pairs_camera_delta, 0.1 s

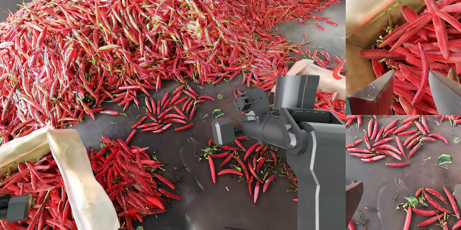R 169 16 458, -24 -11 97, 95 -23 21, 86. L -502 245 456, -44 5 90, 90 8 44, 32. Camera 753, 0 -56 -83

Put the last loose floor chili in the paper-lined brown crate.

R: position x=+0 y=+0 z=+0 rotation rx=+0.0 ry=+0.0 rz=+0.0 | L: position x=+11 y=-18 z=-48 rotation rx=+1.7 ry=-3.7 rz=+1.4 grip=-1
